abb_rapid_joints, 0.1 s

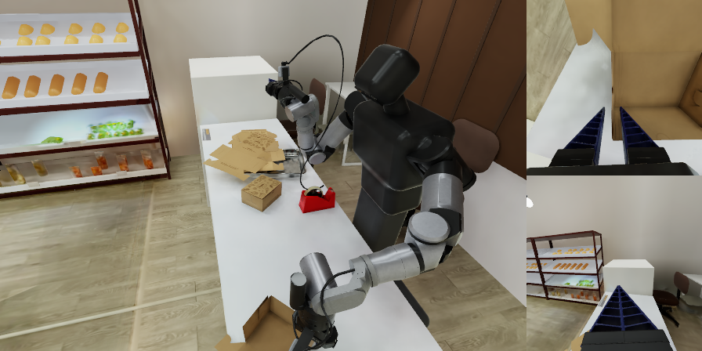R joints -39 -20 -6 -136 72 95 -71, 315 -503 516, 22 -96 19, -97 -23 0, 0. L joints -58 63 -53 -55 84 78 45, 428 413 50, 0 0 -100, 64 -77 0, 29. Camera 658 762 879, -20 -80 -56, -97 24 1
T_ROB_R: MoveAbsJ [-38.9,-19.9,-6.3,-136.5,72.4,94.8,-70.9], vmax, fine, tool0;
T_ROB_R: g_MoveTo 0.0;
T_ROB_L: MoveAbsJ [-58.3,62.8,-53.4,-55.1,84.0,78.3,45.5], vmax, fine, tool0;
T_ROB_L: g_MoveTo 29.5;

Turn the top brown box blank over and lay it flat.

T_ROB_R: MoveAbsJ [-38.5,-20.0,-6.4,-136.5,72.0,94.7,-71.0], vmax, fine, tool0;
T_ROB_L: MoveAbsJ [-58.3,63.0,-53.3,-55.4,84.0,78.2,45.3], vmax, fine, tool0;
T_ROB_L: g_MoveTo 29.8;
